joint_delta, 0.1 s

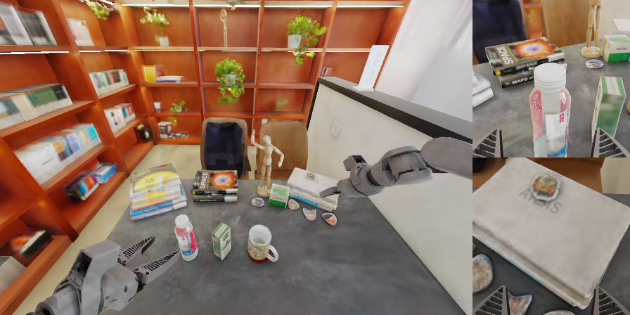R joints -55 -84 -24 -112 109 -47 -33, 409 -382 121, 53 3 -85, 4 -100 -1, 80. L joints 154 24 -32 -154 -28 12 -16, 157 227 171, 78 -36 -50, -42 -91 0, 85. Base. Camera -113 25 649, 84 -1 -55, 0 -100 0

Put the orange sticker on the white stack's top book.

R409471574475517535490502 L500500500500500500500501 B500500500
